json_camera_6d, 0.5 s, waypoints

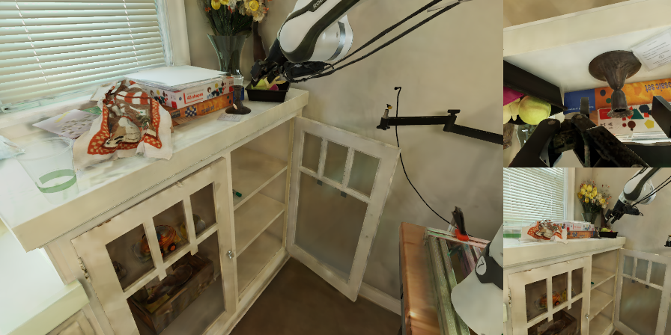R 33 -279 883, -43 38 82, -77 32 -55, 65. Camera 720, 0 -86 -51
{"arm": {"position": [0.033, -0.279, 0.883], "rotation": [0.474, 0.867, -0.155, -0.771, 0.323, -0.549], "gripper": 0.065}}

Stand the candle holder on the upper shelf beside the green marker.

{"arm": {"position": [-0.012, -0.313, 0.901], "rotation": [0.457, 0.880, -0.132, -0.776, 0.322, -0.543], "gripper": 0.064}}
